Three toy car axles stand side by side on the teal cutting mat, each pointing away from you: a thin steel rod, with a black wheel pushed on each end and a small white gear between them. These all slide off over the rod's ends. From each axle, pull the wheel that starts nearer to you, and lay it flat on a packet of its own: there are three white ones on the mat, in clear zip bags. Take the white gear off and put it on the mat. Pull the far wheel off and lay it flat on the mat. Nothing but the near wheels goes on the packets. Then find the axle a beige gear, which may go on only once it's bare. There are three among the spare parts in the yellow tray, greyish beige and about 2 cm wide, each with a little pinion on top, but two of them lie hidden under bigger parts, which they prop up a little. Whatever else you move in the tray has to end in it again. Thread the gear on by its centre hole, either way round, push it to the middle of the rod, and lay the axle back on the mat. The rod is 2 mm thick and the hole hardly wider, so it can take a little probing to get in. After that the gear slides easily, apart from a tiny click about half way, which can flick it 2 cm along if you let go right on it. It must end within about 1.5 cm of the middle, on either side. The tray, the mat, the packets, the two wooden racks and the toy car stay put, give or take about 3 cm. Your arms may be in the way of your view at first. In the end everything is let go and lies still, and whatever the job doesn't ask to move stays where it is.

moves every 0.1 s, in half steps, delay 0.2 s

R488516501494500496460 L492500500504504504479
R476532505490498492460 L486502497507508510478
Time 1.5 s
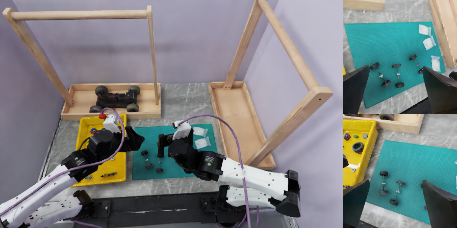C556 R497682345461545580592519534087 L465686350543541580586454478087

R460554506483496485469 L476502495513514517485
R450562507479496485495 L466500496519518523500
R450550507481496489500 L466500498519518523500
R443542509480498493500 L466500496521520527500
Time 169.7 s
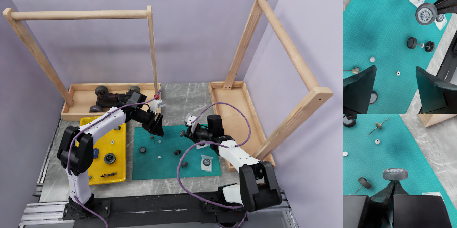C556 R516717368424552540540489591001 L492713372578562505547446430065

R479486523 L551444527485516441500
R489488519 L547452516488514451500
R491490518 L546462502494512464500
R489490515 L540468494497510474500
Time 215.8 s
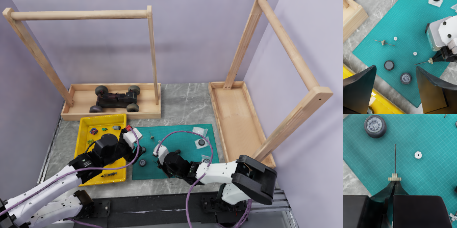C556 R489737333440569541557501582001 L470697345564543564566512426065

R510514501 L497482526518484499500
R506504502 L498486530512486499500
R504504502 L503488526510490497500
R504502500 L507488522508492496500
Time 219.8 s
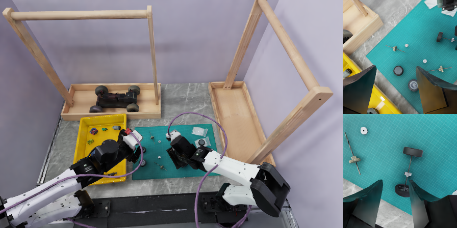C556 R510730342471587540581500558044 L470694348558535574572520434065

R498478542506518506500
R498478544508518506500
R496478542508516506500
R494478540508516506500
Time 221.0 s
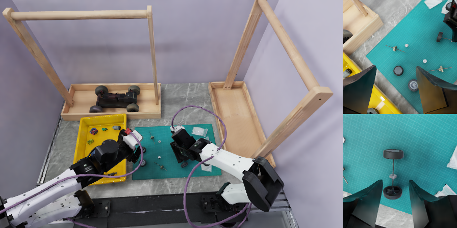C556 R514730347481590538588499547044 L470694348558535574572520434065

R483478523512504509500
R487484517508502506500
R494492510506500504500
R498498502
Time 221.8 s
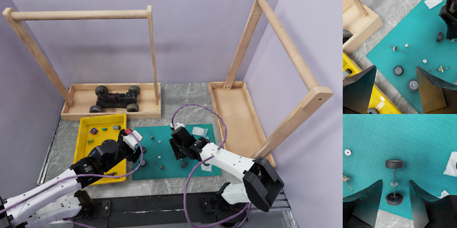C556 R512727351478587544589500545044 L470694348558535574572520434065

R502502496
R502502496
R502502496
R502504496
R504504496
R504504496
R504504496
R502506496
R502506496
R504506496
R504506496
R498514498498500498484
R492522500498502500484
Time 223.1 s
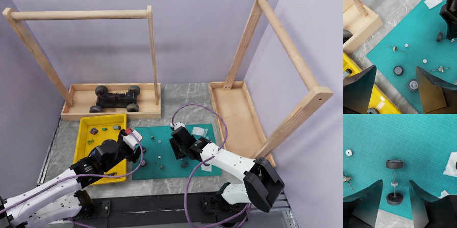C556 R512727351478587545589500545044 L470694348558535574572520434065

R488532501498502500489
R488540505
R486538505
R486532505
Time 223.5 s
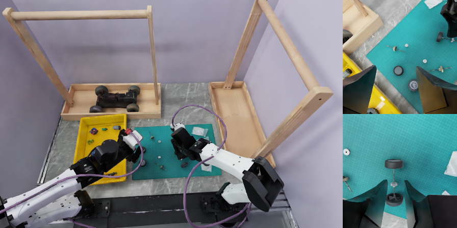C556 R512730351479587544589499545028 L470694348558535574572520434065

R486524507
R488522505
R488524503
R490526503
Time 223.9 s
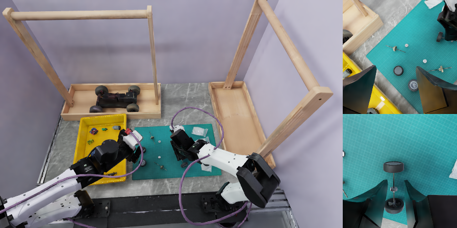C556 R512734351479587544589499545028 L470694348558535574572520434065

R490520503
R490518501
R490516501
R492516502
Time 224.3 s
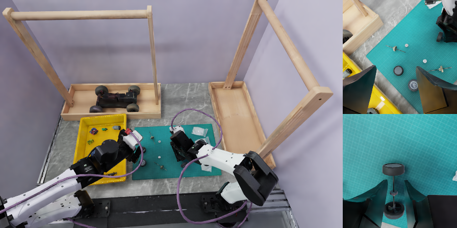C556 R512736351479587544589500545028 L470694348558535574572520434065

R494514500
R494510502
R492508502
R494508502
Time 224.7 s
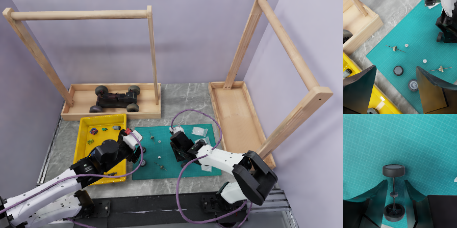C556 R511737351478587544589500545028 L470694348558535574572520434065

R494508500
R494508500
R496504500
R498502502500502500472
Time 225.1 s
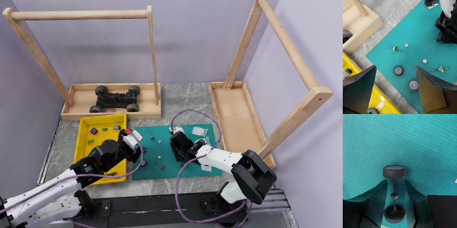C556 R511738351479587544590500544028 L470694348558535574572520434065

R500500502500502500472
R500500500500500500482
hold
hold
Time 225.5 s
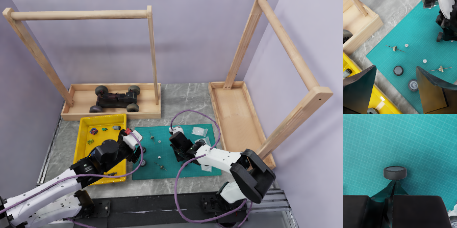C556 R511738352479587544590500544001 L470694348558535574572520434065

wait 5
R500486500
R500472500
R500442500
R500414502500500500500
R497398512494512502500
R499398516486522503500
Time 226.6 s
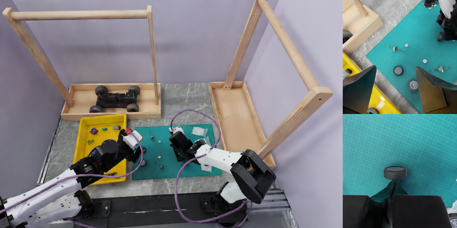C556 R511737351480588543590499544001 L470694348558535574572520434065

R509434516474534501500
R519472511466540498500
R526502505458544496499
R522510501456542498499
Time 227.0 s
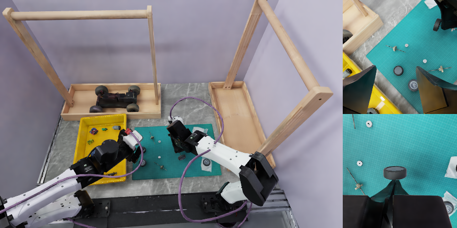C556 R508721357482589542594504533001 L470694348558535574572520434065

R514500503458544504499 L520500499504502496500
R508492508462544506499 L542502498510504491500
R508490504464542506499 L570504498519506483500
R506492502466538504499 L582498502525502477500
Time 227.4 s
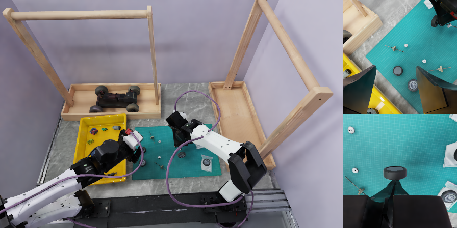C556 R511724360491595529599506512001 L472695346560535572570520432065

R506492498468532504499 L584484510529498471500
R506492496470532504499 L585466514534496466500
R506490498470532504499 L587454518536496460500
R506490498470532504499 L583454518536496460500
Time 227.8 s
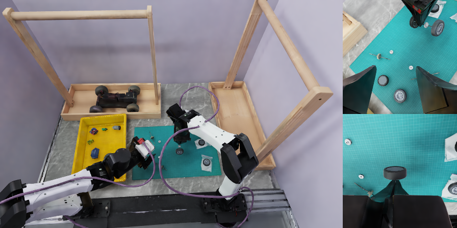C556 R511724363494598518600507495001 L485702344565528570567522429065

R506490502470532504499 L581460524534496462500
R508490500470532504499 L573460528532496464500
R506490496470530504499 L563462529530496467500
R506488490476522503500 L541450524523496471500
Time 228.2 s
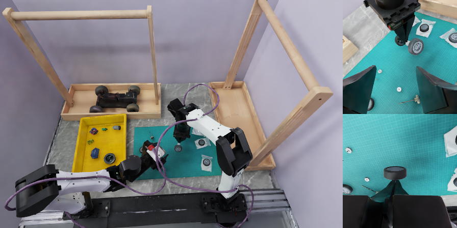C556 R512724366495600509598507480001 L498705345569513571567524430065

R504488490478522503499 L533444528519496473500
R504486490478520503500 L529444529517494475500
R504486494478520503500 L528458533513496479500
R506488494480520503500 L526468531511496483500
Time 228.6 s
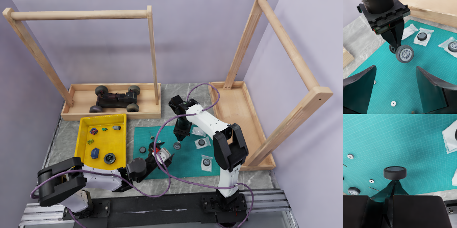C556 R512724367495600503595505471001 L503706347570506571568524431065

R506488490480518503500 L521466529511496485500
R507488488482516503500 L520462531511496485500
R504486490484512503500 L519460527509496486500
R504486494480518503500 L513460523509496486500
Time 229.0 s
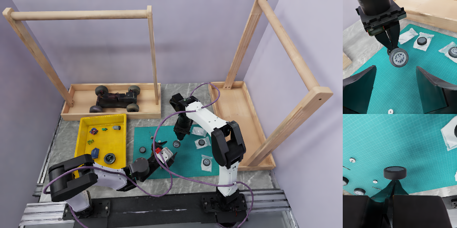C556 R512724369495600498593504463001 L506708349570502572569523432065

R504486498474524503500 L509460518507498488500
R506488500472528503499 L509462518507498488500
R508488494476522503499 L507466518506496490500
R507488482480516503499 L509466516506498490500
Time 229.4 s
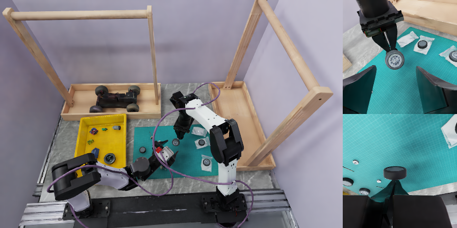C556 R512724372494600493590502456001 L506707350569500572570523433065

R505484478486510503499 L507470514506498492500
R503482482488508503499 L503482510504498494500
R503484484490506503499 L502494504
R505484484490504501499
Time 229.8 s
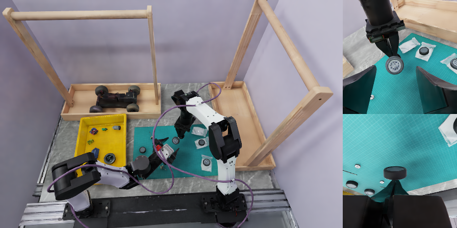C556 R513725372493599489587501451001 L507703352568495573572522434065

R503484486490504501499
R503488490494502502499
R502494494
R502500496
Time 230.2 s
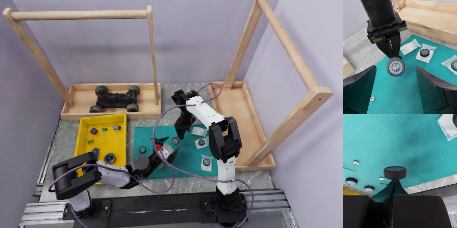C556 R513723370492599486586500450001 L507703352568495573572522434065

hold
hold
hold
hold
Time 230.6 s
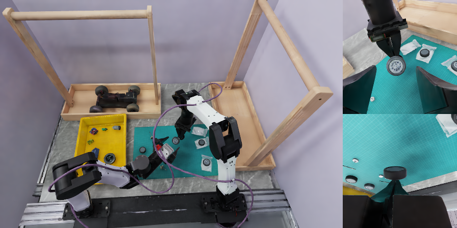C556 R513723369492598485586499449001 L507703352568495573572522434065

L504506504
L505510510
L509518516498500502500
L509518520
L507512516
L507510512
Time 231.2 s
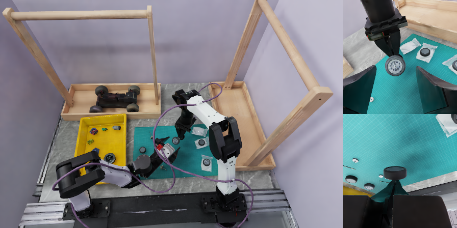C556 R513723369492598485586499449001 L509705354567496574572522435065

L509508510
L510506508
L507506510
L508506508
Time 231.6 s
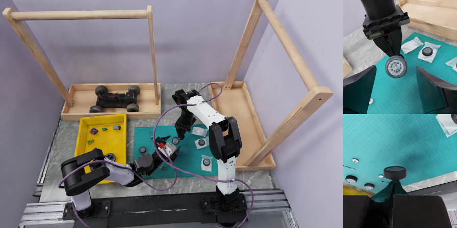C556 R513723369492598485586499449001 L510707356567497574573523435065

L508506508
L508506508
L504502504
hold
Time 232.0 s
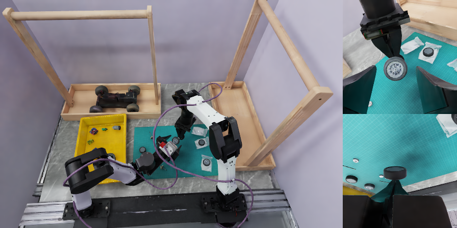C556 R513723370492599485586499449001 L511709357567497574573523435065

hold
hold
hold
hold
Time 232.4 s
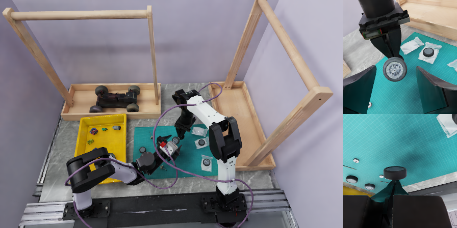C556 R513723370492599485586500449001 L511709358567497574572522435065

hold
hold
L500500500500500500460
L500500500500500500460
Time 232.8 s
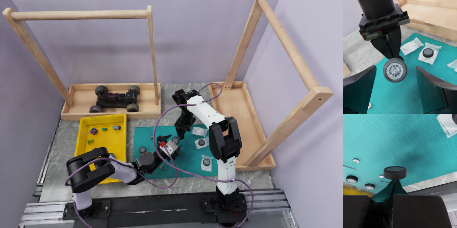C556 R513723370492599485586500449001 L511709358568496573572522434065

L500500500500500500468
L500502498500500500485
L500502498500500500485
L500502498500500500485
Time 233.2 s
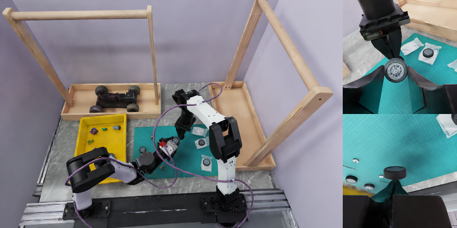C556 R513723370492599485586499450001 L511709358568496573572522434037

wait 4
L498496494
L495492490
L489484481
L481474475
L476466467
L476462461
R516494491 L478468465496500504490
R535490482500502500500 L474484469489498511490
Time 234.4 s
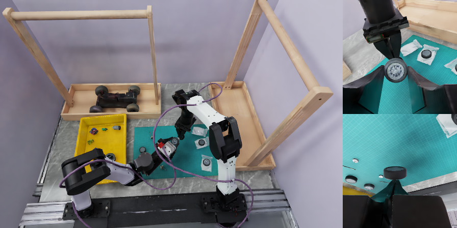C556 R513723369492598485586499450001 L510703354569492572572521433037

R558480469500504500500 L492518498479496519490
R572462464506504502500 L511544523471496527490
R568454467508502504500 L528564539464498530490
R570454465510500504500 L539566552462498530490
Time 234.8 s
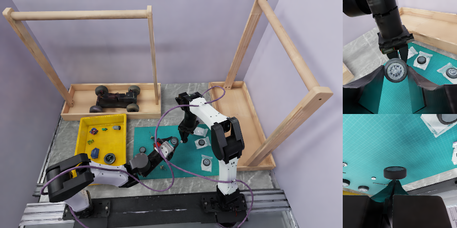C556 R520724365493598481584496446001 L510698352570496571571520432037

R570462463506498502500 L539574554460500532490
R570470459 L540578546460502530490
R572468458502496500500 L542580544458504532490
R574468454502496500500 L542580544458504530490
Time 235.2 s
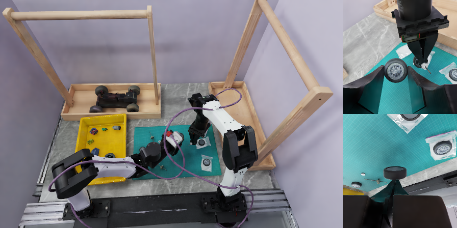C556 R531719360490598485582499443001 L518702362568512572570517431037

R573468450 L538572544461504528490
R575468448500496500500 L536574544461502528490
R577468448 L536576544458502530490
R575472448498494498500 L534572540461502528490
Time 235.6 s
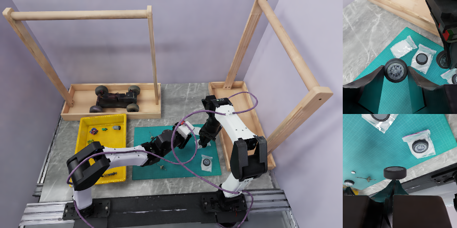C556 R542715355489599487581501441001 L526709370568528568568512427037

R550478460496494498500 L532574540461502528490
R525486471496490498500 L528576539458502530490
R509494482496490498500 L526570535461502528490
R507496486498492498499 L524570535461502528490
